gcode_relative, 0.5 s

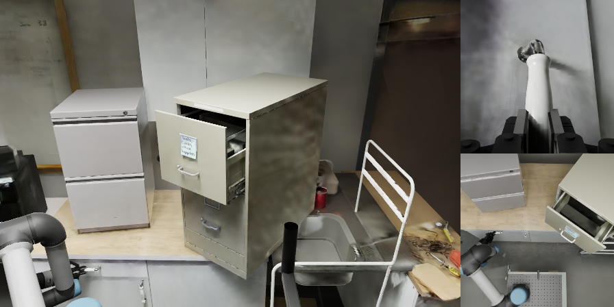R 512 259 -83, 71 -62 -34, -43 1 -90, 12. Camera -794 -475 1121, 92 0 -40, 0 -100 0

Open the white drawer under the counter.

G91 G1 X-64.9 Y0.8 Z0.0 A0.0 B0.0 C0.0 S0.0
